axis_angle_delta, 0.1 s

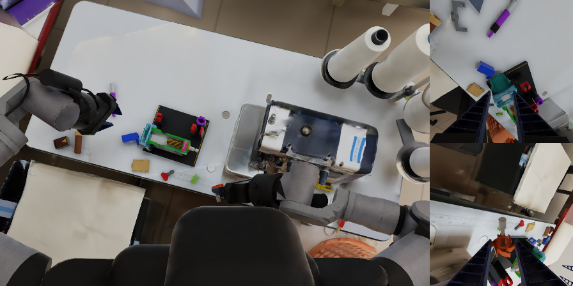R 206 -14 94, 0 61 -80, -21 78 59, 37. L 397 275 167, 17 -21 -96, 71 -65 26, 37. Camera 145 -1 1159, 18 0 -98, 0 -100 0

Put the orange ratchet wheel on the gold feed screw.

right position: 0.9 1.0 0.5; rotation: -0.44 -0.52 0.73 10.2; gripper: 0.0
left position: 0.0 0.0 0.0; rotation: -0.67 0.03 0.74 0.1; gripper: 3.8
